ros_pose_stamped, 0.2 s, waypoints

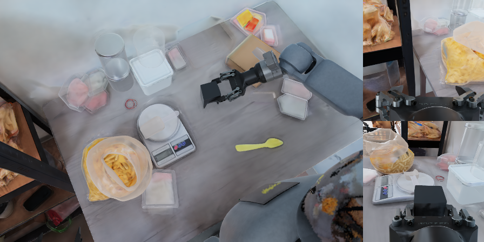R 465 -139 97, 27 85 -46, 96 -26 8, 56. L 297 461 104, 75 -29 -60, -36 -93 0, 103. Camera 127 163 951, 32 -18 -93, -49 -87 0
right_pose: {position: {x: 0.4651, y: -0.1390, z: 0.0965}, orientation: {x: -0.665, y: -0.536, z: -0.435, w: 0.287}}
right_gripper: {position: 0.0555}
left_pose: {position: {x: 0.2973, y: 0.4614, z: 0.1039}, orientation: {x: 0.879, y: -0.162, z: 0.441, w: 0.082}}
left_gripper: {position: 0.1032}

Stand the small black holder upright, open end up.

right_pose: {position: {x: 0.4730, y: -0.1261, z: 0.1265}, orientation: {x: -0.640, y: -0.635, z: -0.395, w: 0.176}}
right_gripper: {position: 0.0411}
